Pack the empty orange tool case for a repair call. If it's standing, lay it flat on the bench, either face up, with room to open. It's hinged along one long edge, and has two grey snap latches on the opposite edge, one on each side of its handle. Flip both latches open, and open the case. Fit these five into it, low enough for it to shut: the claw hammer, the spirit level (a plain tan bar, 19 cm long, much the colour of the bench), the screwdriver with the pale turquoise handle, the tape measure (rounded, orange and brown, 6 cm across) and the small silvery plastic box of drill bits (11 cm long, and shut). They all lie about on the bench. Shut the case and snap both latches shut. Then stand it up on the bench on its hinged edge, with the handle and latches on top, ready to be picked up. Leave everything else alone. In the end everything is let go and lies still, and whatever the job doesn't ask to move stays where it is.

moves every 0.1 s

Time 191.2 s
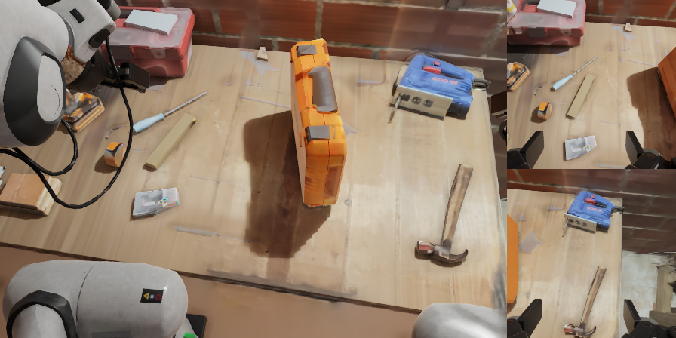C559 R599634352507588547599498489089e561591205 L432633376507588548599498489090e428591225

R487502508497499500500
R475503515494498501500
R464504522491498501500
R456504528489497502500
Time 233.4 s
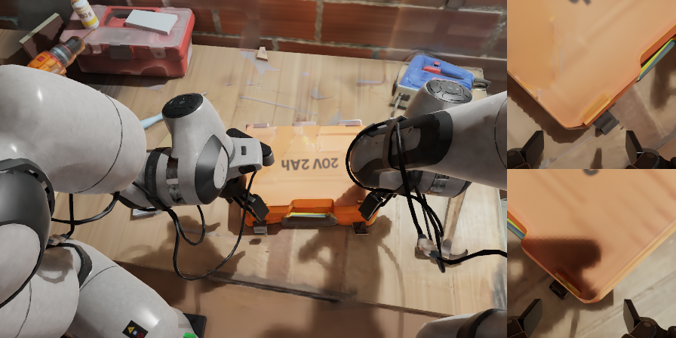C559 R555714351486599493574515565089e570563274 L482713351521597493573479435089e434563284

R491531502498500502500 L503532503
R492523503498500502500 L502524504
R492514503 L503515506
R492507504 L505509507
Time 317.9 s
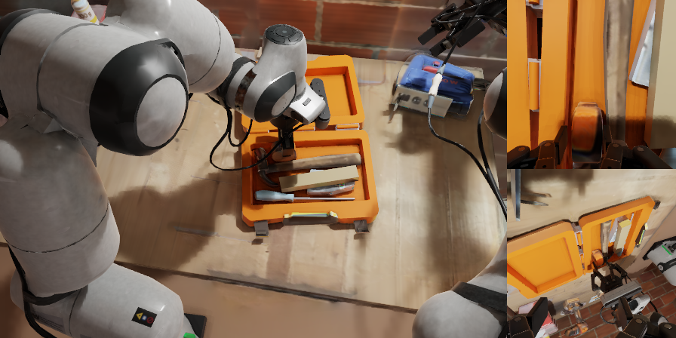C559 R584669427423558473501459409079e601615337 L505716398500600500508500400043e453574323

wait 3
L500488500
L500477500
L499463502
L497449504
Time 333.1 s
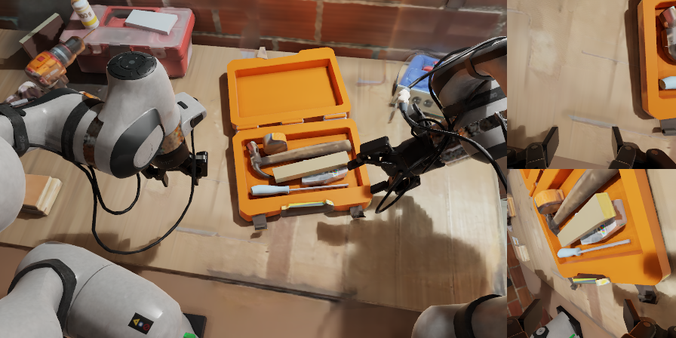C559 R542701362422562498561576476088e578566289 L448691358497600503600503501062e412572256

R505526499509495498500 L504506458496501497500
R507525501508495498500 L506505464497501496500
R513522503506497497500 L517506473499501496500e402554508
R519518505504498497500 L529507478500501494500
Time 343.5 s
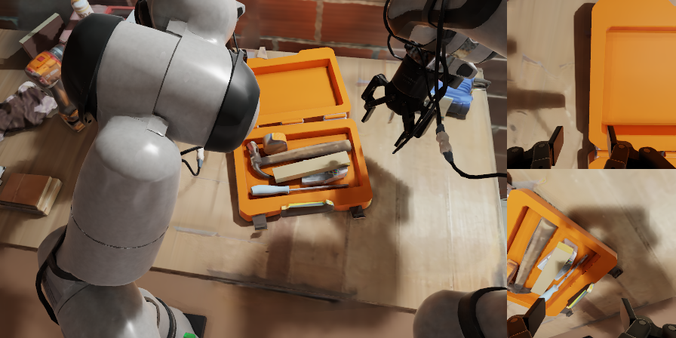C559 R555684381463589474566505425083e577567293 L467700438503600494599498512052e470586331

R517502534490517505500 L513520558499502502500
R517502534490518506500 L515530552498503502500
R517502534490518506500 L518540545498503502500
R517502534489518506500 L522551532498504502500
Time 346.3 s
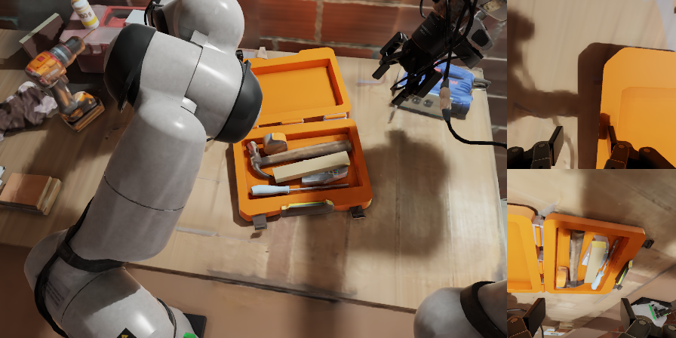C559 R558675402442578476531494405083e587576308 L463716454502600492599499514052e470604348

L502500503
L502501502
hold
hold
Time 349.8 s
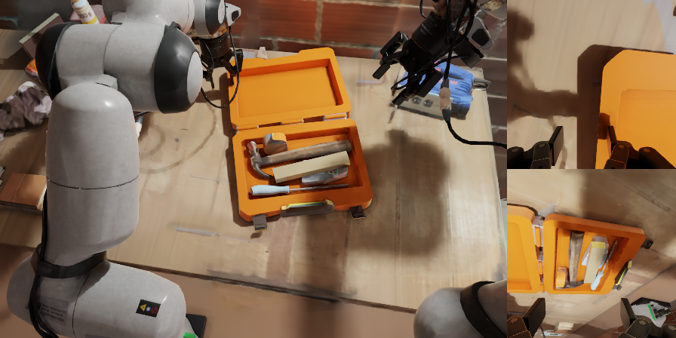C559 R558675402442578475532494405083e587576308 L463717454503600492599499515052e449598351

hold
hold
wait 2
R501499504499502501500 L504499501
R503498509498504502500 L509499502500502501500
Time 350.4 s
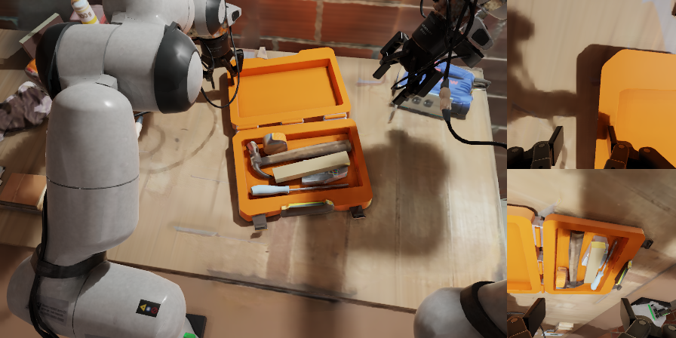C559 R558675402442578475531493405083e587576308 L463717454503600492599499514052e449598351

R504498513497506503500 L513498503
R503498516497507503500 L516497504501503501500
R502499519496508504500 L516498504501503502500
R500498520496508505500 L516499505501503502500
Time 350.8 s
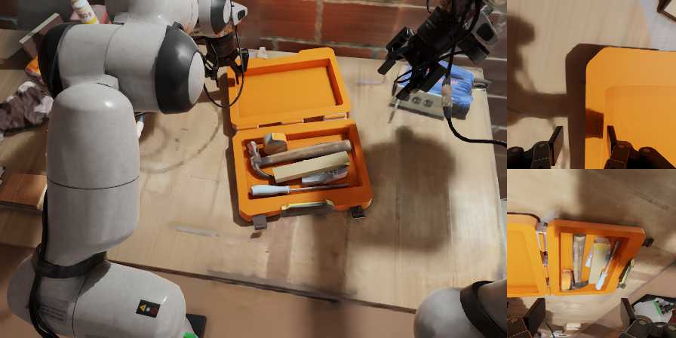C559 R561674404441577477525490404083e588577310 L467716454502600492599499511052e450598351

R499498521496508506500 L513501504
R499497521496508507500 L509503505
R499497521497508507500 L505505505
R500496521497508507500 L503507505
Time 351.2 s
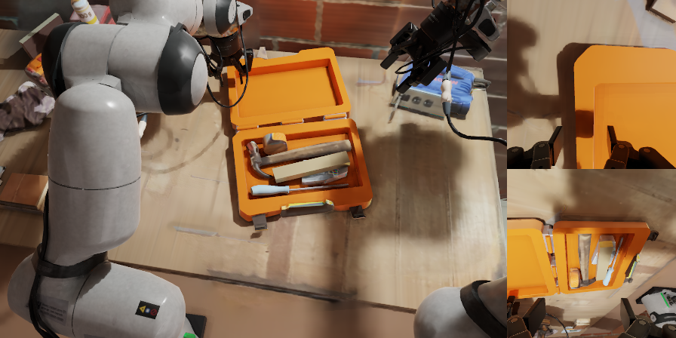C559 R562673409438575478519487403083e590580313 L470716454502600493600499509052e451598351

R500496521497509506500 L502512505
R500495521496509506500 L502516505
R500495521496509506500 L502521505
R500495522496509507500 L502525506
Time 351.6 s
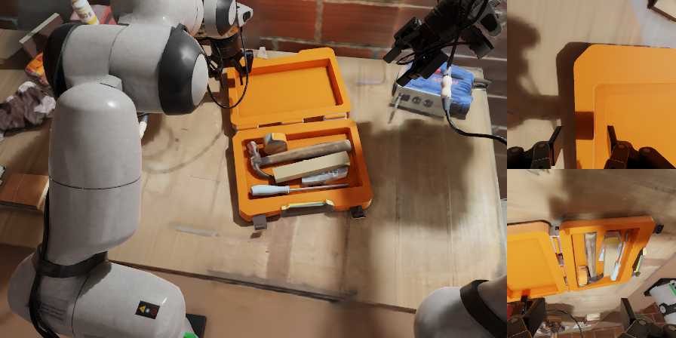C559 R563672413435573480512483402083e592582315 L469717454502600493600499510052e451599352

R500496522497509507500 L502526506
R500496522497508507500 L503527506
R500496522497508507500 L503521506
R500495522497509507500 L503515506
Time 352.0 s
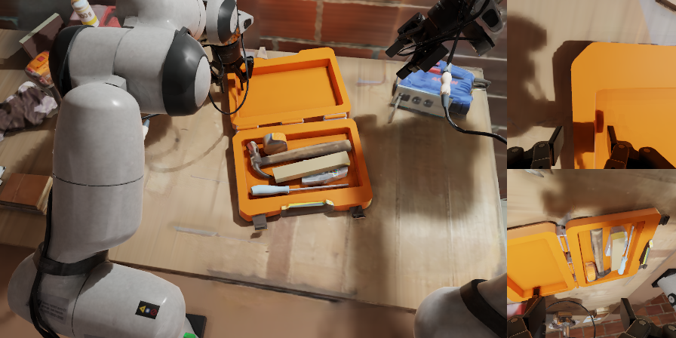C559 R564672418432571482505480402083e593585318 L469722454501600492600499509052e452601353

R500495522497509507500 L503510506
R500495521496509506500 L503508507
R499494521496509506500 L503507507500500501460
R498494522496509507500 L503507507500500501460
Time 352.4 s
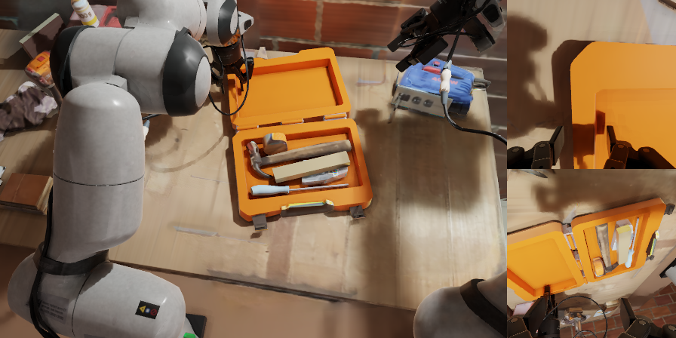C559 R565671421430569484499476403083e595587320 L469723454501600492600500509051e452601353

R497494522497509507500 L503507507500500501460
R497495522497509507500 L502507505500499501465
R496495522498507506500 L502494504504499501478
R495495522499506505500 L502483504508499501477
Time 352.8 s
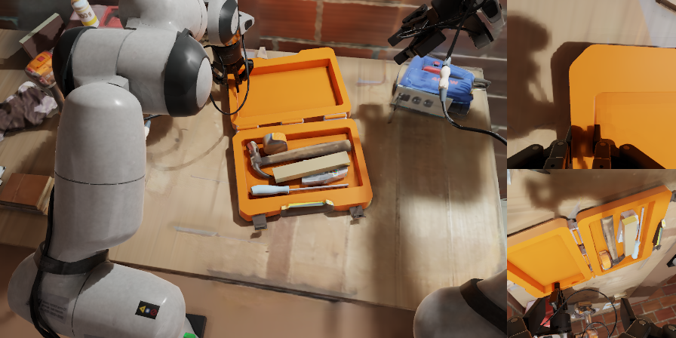C559 R565670426427567487492472404083e596590322 L470723454501600493600500509023e452601353

R493495522499504505500 L502471502512499501477
R492495522500503505500 L502459499516499501490
R491495522500502505500 L501449492517499501490
R491495522500502505500 L499442485517498501490
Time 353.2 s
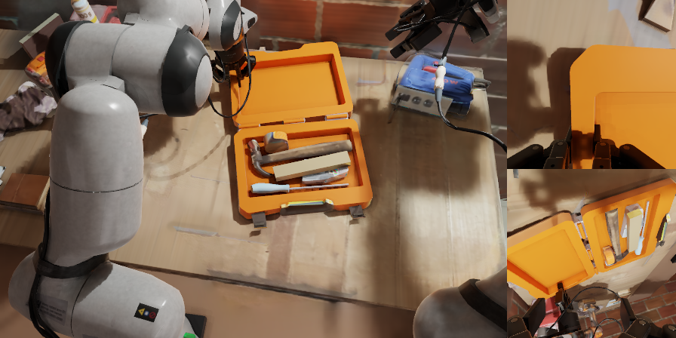C559 R564669430426566488490471405083e596592325 L471720456500600503600500508023e453597350

R490495522500502504500 L497440476516498501490
R489496521501502504500 L496440469515498502490
R489496521501502504500 L495443463514499502490
R489496520501501504500 L495446459513499501490
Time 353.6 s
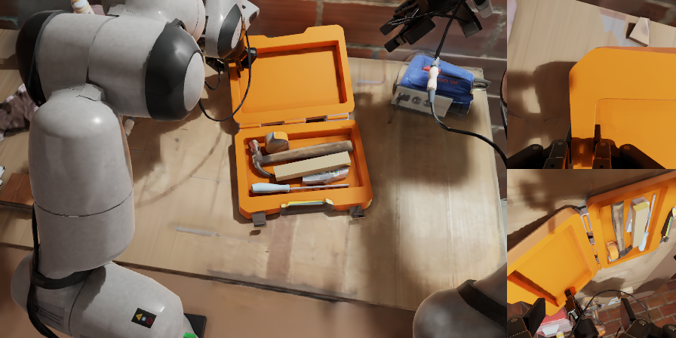C559 R561668434426566488490471405083e595596328 L472706453498598521600500510023e453584338

R489496520501501504500 L496449455513500501490
R489496520501501504500 L496452453513500500490
R490496520500502504500 L497457453512500500490
R490496519500502504500 L497461454511500500490
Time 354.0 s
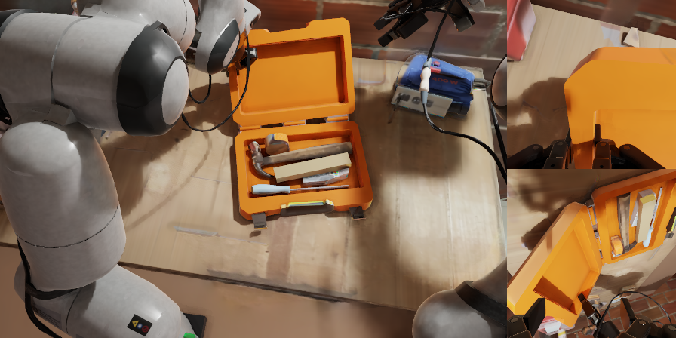C559 R558668438426566488490471405083e594599330 L473696446495594534599501510023e451575326

R490496519500502504500 L497468457509500499490
R490496519501501503500 L497473460507500499490
R490496519501501503500 L497478465505500499490
R490496519501501503500 L497482469504500499490
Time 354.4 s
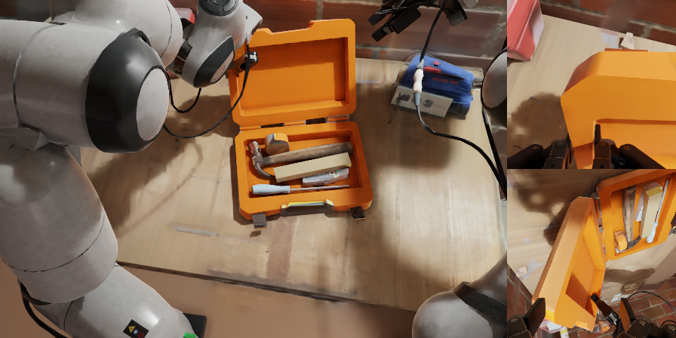C559 R555667442425565488490471405083e593602333 L473691439495591542599501510023e448571318

R486503515501501503500 L497486475
R483510510500501503500 L496488479
R480516506500501503500 L496490482
R479517505501502503500 L496491484
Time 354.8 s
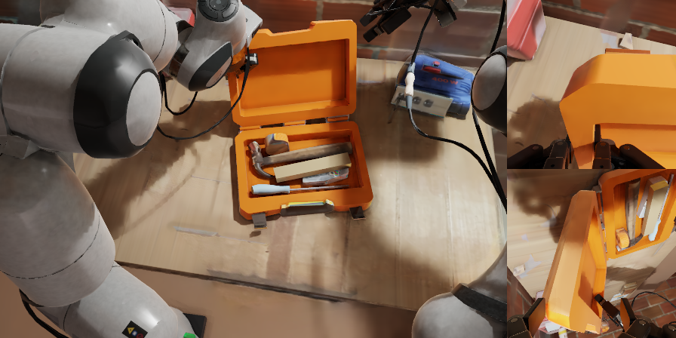C559 R551668443425565487491471405083e592605335 L473690437495590543599501510023e447569316

R484514505501502503500 L496491484
R486511503501502503500 L496491484
R488508503502502503500 L496492485
R488508503502502503500 L496493488
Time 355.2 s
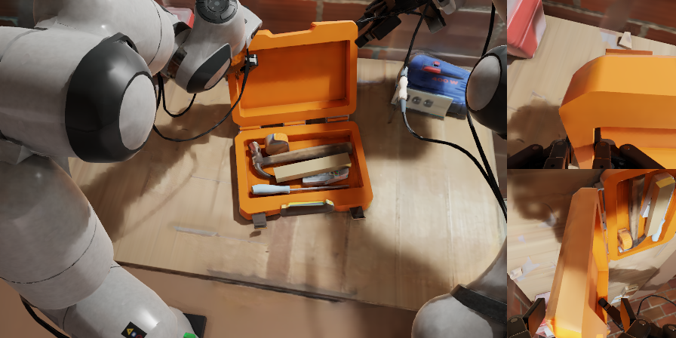C559 R546673443426565486491470405083e590605335 L473689435496590544600500510023e446568314

R488508503502502503500 L496495492
R490506502502502503500 L495496495
R490505502502502503500 L495497498
R491504502502502503500 L495498501
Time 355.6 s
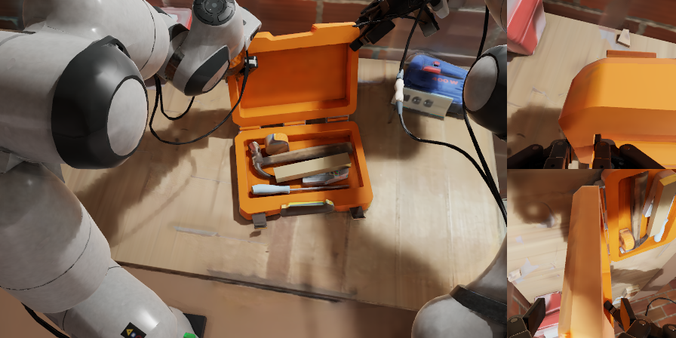C559 R544675443426566486491470405083e589605336 L474688432496590543600499510023e445568312

R490504502502502504500 L495499502
R492503502502502504500 L495499503
R494501502503502504500 L495499504
R496499502503502504500 L495499504
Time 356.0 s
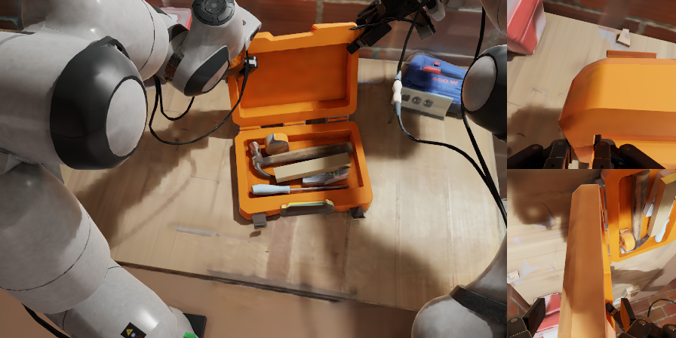C559 R543677443426566486491469405083e589605336 L474688432497590543600499510023e445567312

R497498503503502504500 L495499504
R497497502503502504500 L495499504
R497497502503502504500 L495499504
R498497500502501503500 L495499504
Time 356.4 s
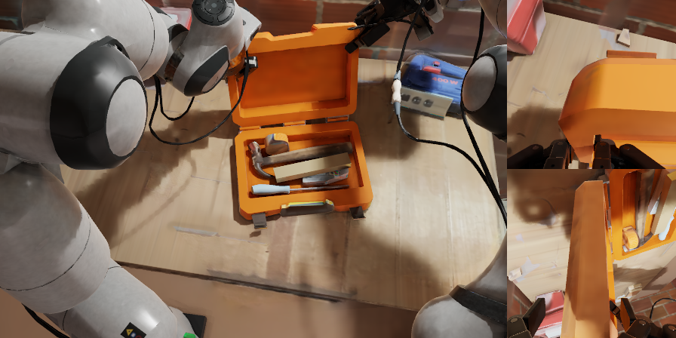C559 R542677444425565488490471405083e589605336 L474688432497590543600499510023e445567312

R500497498 L495499504
R501496498 L495499504
R502496498 L495499504
R501497499 L495499504
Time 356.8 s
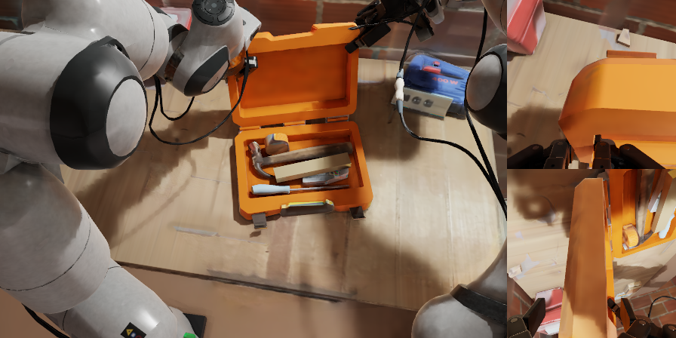C559 R542676443424563489490471405083e589604335 L474688432497590543600499510023e445567312

L495499504
L495499504
R499502501 L495499504
R500502501 L495499504
R500502501 L495499504
L495499504
L495499504
L495499504
L495499504
L495499504
L495499504
L495499504
L495499504
L495499504
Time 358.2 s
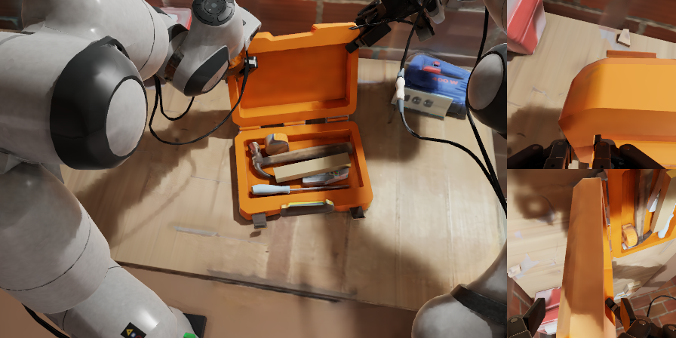C559 R542676443424563489490471405083e589604334 L473688432496590543600499510023e445567312

R500501501500500500481 L499500502
R500501501500500500481 L503500500
R500501501500500500482 L503500500500500501533
L503500500500500501533
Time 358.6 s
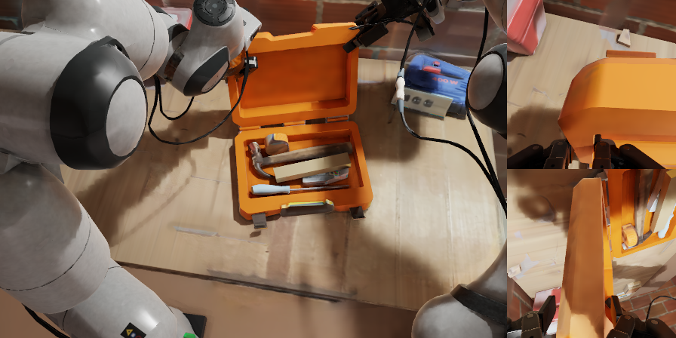C559 R542676443424563489490471405064e589604335 L473688432496590544600500510027e445567312

L503500500500500500533
L505500501500500500525
L508502501500500499512
L509503501
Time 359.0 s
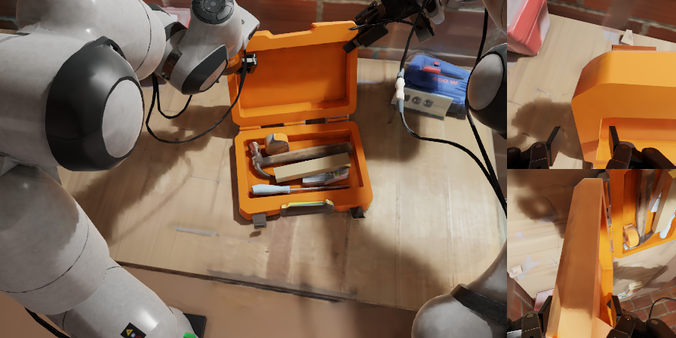C559 R542676443424564489490472405064e589604335 L472687432495590543600501510056e444567311

L509504501
L507504501
L505504502
L503504502
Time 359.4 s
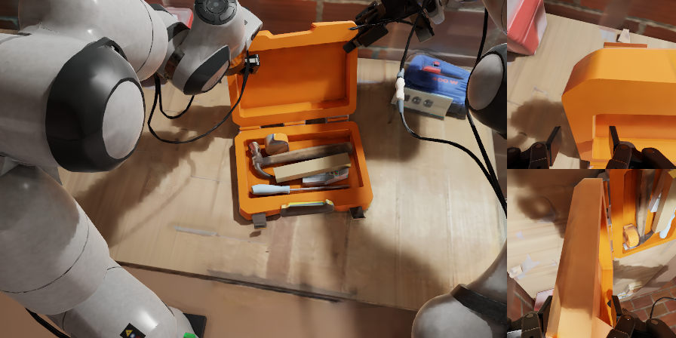C559 R542676443424564489490472405064e589604335 L474687432496590544600500509056e444567311

L502504503
L501504503
L502494492
L502484481
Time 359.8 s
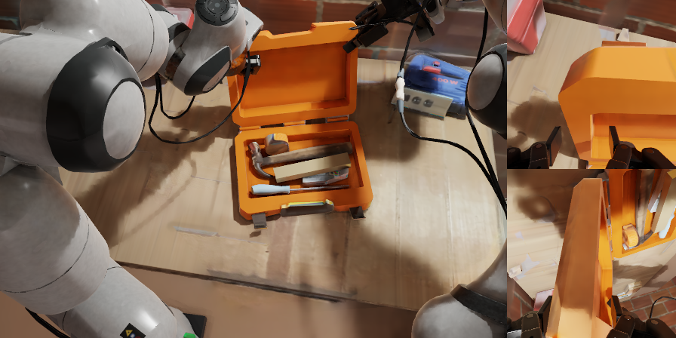C559 R542676443424564489490471405064e589604335 L474687431496590543600500510056e444567310

L502474471
L501465461
L488464460
L475467461
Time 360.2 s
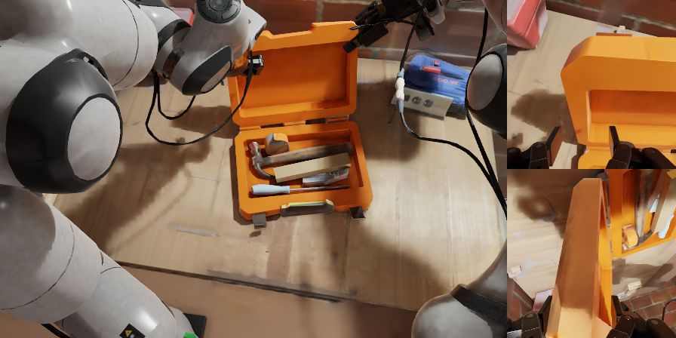C559 R542676443424563489490471405064e589604335 L476681425496590543599499511056e440565304

L461477467
L451485473
R503497494504499500500 L445491478
R507495487508498501500 L444493481501503502500
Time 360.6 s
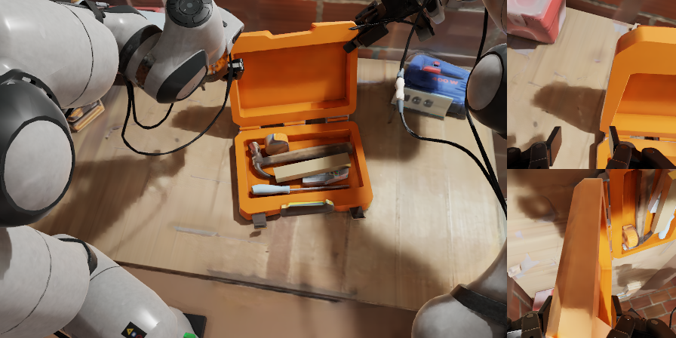C559 R542676443424563489492473404064e589603334 L464679418495591542599499513056e432563295

R507492477513495501500 L447494480501504501500
R508489467516494501500 L451494477502504501500
R507487455518491501500 L459495471500504500506
R506486448520489500500 L466496466498505500506
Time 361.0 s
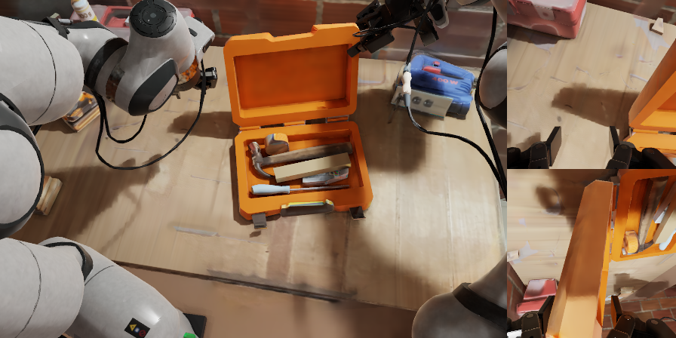C559 R543674439422563492502489401064e590597330 L450680413495591541599500514059e427563289

R504489444521487500500 L477497462496505500506
R501492443521487500500 L484499459494505500500
R499497443521486500500 L491499457494504499500
R499501444521486500500 L495500457494504499500
